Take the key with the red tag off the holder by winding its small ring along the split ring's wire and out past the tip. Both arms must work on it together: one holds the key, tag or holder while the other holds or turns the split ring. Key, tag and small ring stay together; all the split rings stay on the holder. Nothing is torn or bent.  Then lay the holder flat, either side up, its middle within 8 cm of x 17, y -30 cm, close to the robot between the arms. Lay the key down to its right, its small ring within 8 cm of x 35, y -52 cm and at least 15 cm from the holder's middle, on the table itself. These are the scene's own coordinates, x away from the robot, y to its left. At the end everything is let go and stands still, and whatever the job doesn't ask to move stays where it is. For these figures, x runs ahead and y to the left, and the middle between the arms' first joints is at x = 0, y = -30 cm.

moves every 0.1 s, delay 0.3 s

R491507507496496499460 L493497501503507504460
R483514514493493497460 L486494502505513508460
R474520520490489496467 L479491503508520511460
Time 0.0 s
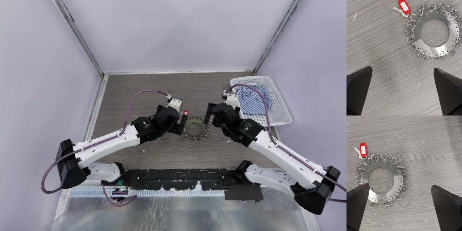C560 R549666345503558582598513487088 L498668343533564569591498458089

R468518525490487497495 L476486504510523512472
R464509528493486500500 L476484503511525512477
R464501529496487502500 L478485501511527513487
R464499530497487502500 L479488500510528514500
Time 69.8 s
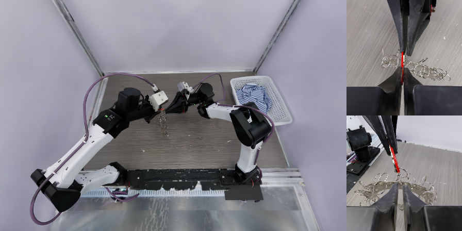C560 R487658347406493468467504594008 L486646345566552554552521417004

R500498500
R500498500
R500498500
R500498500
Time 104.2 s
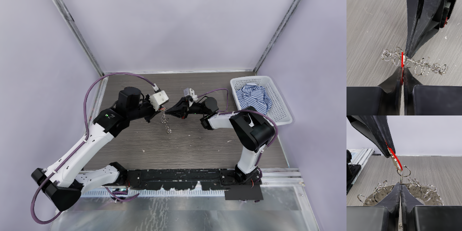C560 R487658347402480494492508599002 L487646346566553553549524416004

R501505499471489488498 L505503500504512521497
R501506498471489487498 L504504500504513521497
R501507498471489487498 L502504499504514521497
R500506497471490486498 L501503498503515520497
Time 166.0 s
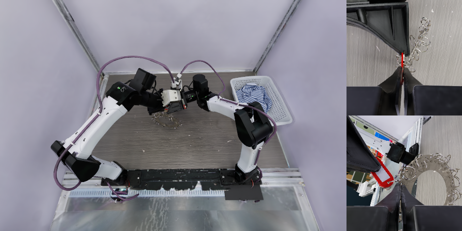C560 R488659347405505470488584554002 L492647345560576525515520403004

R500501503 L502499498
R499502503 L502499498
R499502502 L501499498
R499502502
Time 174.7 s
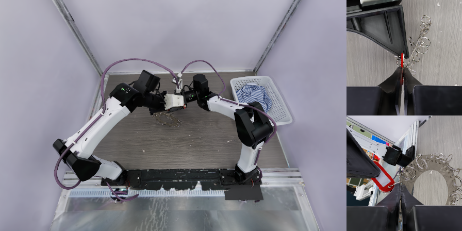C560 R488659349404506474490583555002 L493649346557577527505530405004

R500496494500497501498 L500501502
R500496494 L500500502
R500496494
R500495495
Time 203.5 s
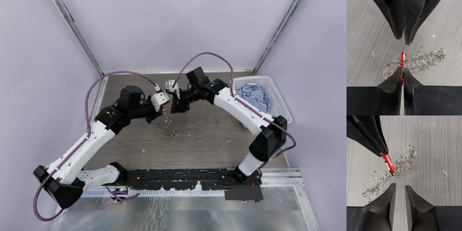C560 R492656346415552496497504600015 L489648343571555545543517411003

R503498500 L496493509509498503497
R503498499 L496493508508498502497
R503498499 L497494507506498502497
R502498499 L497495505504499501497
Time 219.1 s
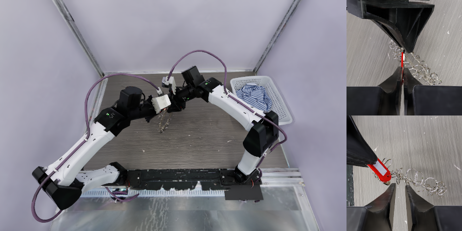C560 R488659349416553497511524596015 L488646345569553550538532413003

R494499499
R495499499
R496499499
R496500499
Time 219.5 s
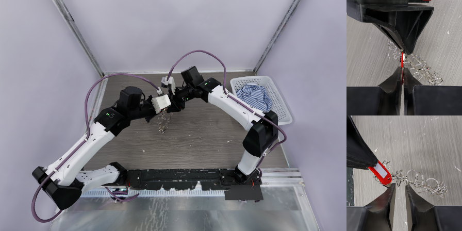C560 R488659349415553497511524596015 L488646345569553550539532413003

R496500499
R497500499
R498500499 L502500499
L502500498
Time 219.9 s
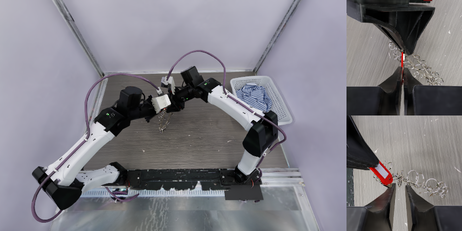C560 R487658349415553497511524597015 L487646345568553551539532414003

L502500498
L502500498
L502500498
L502500499
L502500499
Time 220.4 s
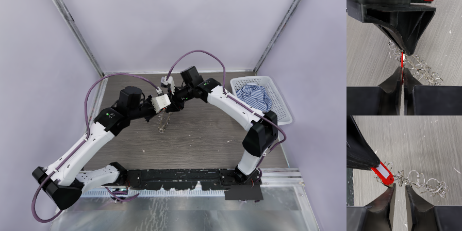C560 R487658349415552497511524597015 L487646346568553551540532414003

L502499499
L502499499
L502499499
L502499499
L502499499
L502499499
L502499499
L502499499
L502499499
L502499499
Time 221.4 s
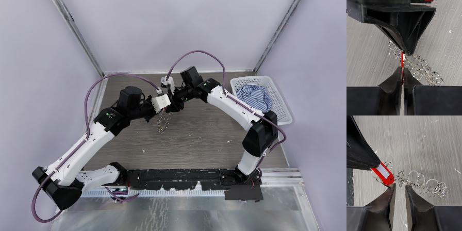C560 R487659349415552497511524597015 L487646345568553551539532414003

L502499499
L502499499
hold
L502499500
L502499500
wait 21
R498499500
R496499500
R496499500
R496499500
R496499501
R496499501
R496499501
R496499501
R496499501
R496499501
R496499501
R496499501
R496499501
R496499501
R496499501
R494498501
R493497502
R493497501
R494497501
R495497501 L501498499
R497497501 L501498499
R497497501 L501498499
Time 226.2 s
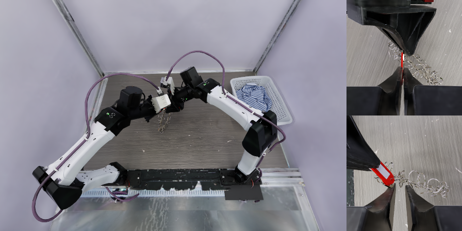C560 R487659349415553496511525596015 L487647346567554551539532414004

R496497501 L501498499
R496497501 L501498499
R496496501 L501498499
R496497501 L501498499
R496497501 L501498499
R496497501 L501498499
R496497501 L501498499
R497497501 L501498499
R496496501 L501498499
R496497501 L501498499
R497497501 L501498499
R496497501 L501498499
R500496501501501506494 L501498499
R504496501500502511494 L501498499
R508495501500503515495 L501498499
R512490505500505517500 L501496500
R512484509502505514500 L498496502
R507483510503505510500 L495498503502497500497
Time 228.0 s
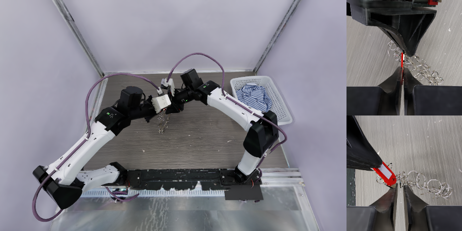C560 R486661347413549495510527596009 L488647345567555550539531413004

R503487510502504505500 L492501503501496502497
R503490508502504503500 L491504502500496503497
R503493508502504501500 L492505501499496503497
R502495507502504501500 L493507501498497503497
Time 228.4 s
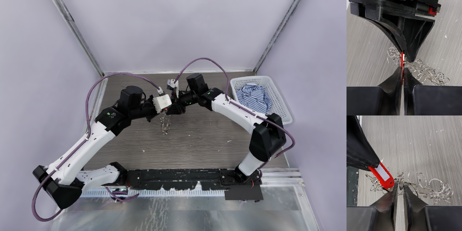C560 R487661347408539496508529595009 L490645345571551548537531412004

R502497506502504500500 L494508500498497503497
R502498506501503500500 L494508500498498503497
R502498506501503499500 L495508500497498503497
R503498505501503499500 L496508499497498503497
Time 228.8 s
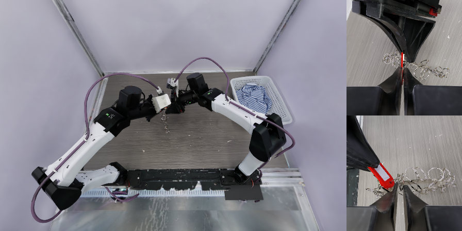C560 R486659348407536496508529595009 L489644345571550550538533414004

R503498505501503499500 L496508499497499503497
R504499505501503499500 L496508499497499502497
R504499506501504499500 L498507499
R504499507501504499500 L498506499
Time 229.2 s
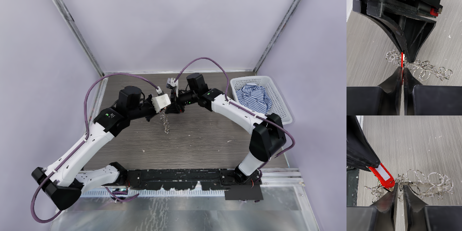C560 R486659348406535497507529596009 L489644345570550551539533414004

R504499506501503499500 L499505500
R504499506501503499500 L499504500
R504499505501503499500 L500503500
R504498504
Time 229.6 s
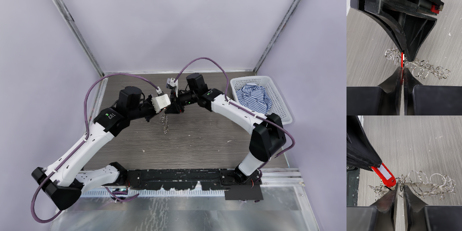C560 R485659348406535497508529595009 L488645345569552551539533414004

R504498503
R504498503
R503498502
R502498501
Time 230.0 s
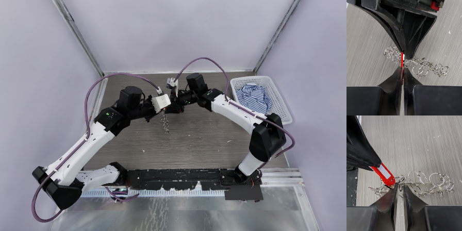C560 R486659348407536498509528595009 L488646345568553551539532414004

R502498500
hold
hold
hold
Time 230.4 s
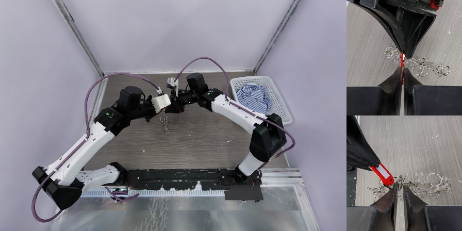C560 R486659349407536499510528596009 L487646345568553551539532414004

L501498500
R500501498 L500496501
R500502499 L500496502
R500503499 L499496502
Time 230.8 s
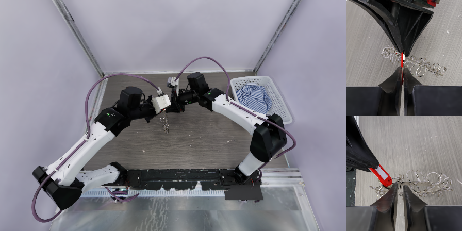C560 R486658349407536500511527596009 L488647345569554549539531413004

R500503499 L499496502
R500503499 L500496502
R500503499 L500496502
R500503499 L499496502
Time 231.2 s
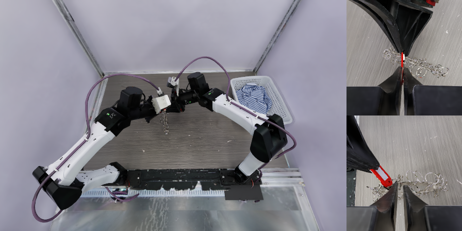C560 R486658349407536500511527596009 L488647345569554549538530413003

R500502499 L500496502
R500503499 L500496502
R500502499 L500496502
R500503499 L500496502
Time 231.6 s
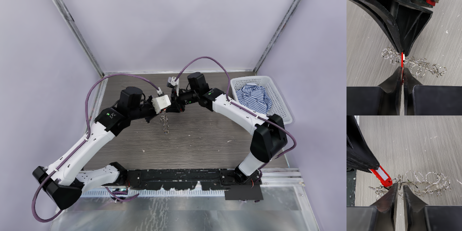C560 R486658349407536500511527596009 L488647345569554549538530413003

R500502499 L500496502
R500502499 L500497502
R500502499 L500496501
R500502499 L500496501
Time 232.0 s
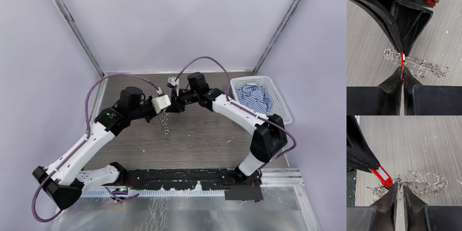C560 R486658349407536500510527596009 L488647345569554549538531413003

R500502500 L500497502
R500502500 L500497501
R500502500 L500497501
R500502500 L500497501
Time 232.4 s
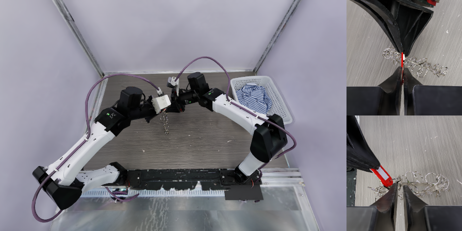C560 R486658349407536500510527596009 L488647345569554549539531413003

L500497501
L500497501
L500497501
hold
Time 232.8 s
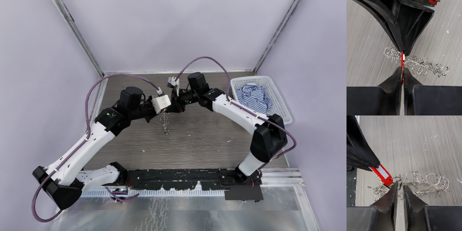C560 R487658349407536500511527596009 L488647345568554550539531413003

hold
L500501498
L500501498
R499498501 L500502498
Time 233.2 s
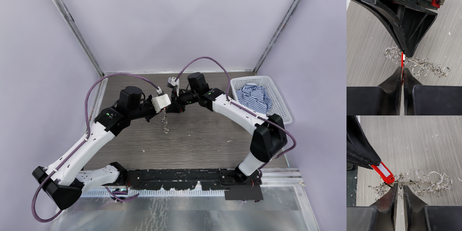C560 R487659349407536499510528595009 L488646346568552551540532414003

R499498501 L500502499
L500502499
L500502499
L500502498
L500502499
L500502499
R500495501 L500502499
R500491502 L500502499
R500492502 L500502499
R501494501 L500502499
R501497501 L500503499
R500500500 L500503499
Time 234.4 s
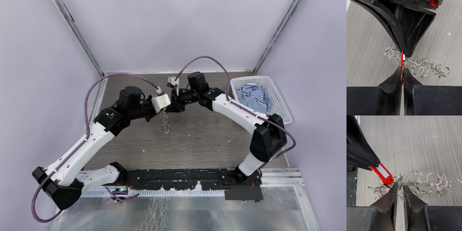C560 R487658349407536500510528595009 L488645345569552551540532414003

L500503499
L500503500
L500503500
L500503500
